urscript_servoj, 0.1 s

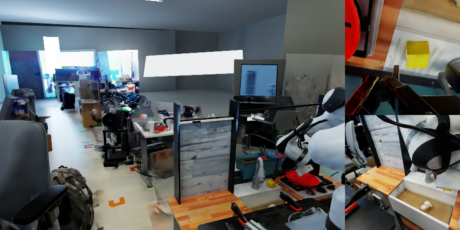R joints -57 65 27 -93 -2 167 -65, 634 -337 77, 43 15 -89, -34 94 0, 68. Camera -349 609 747, 94 -27 -23, -27 -96 0
servoj([-0.9957, 1.1378, 0.4790, -1.6303, -0.0282, 2.9203, -1.1294])
rq_move(57)

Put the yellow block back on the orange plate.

servoj([-0.9583, 1.1909, 0.4602, -1.5741, -0.0189, 2.9328, -1.1207])
